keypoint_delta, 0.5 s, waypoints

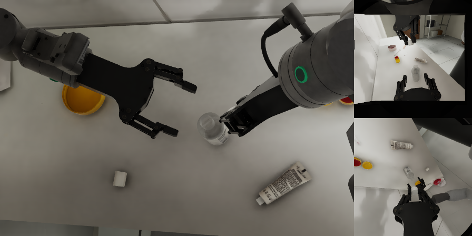R -84 553 139, -58 82 3, -62 -41 -67, 20. L -174 629 168, 88 27 -39, -40 -1 -92, 56. Camera 701, -26 94 23, 96 27 0

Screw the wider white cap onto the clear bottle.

R493496496509504491533524516 L500503500492520498497517506
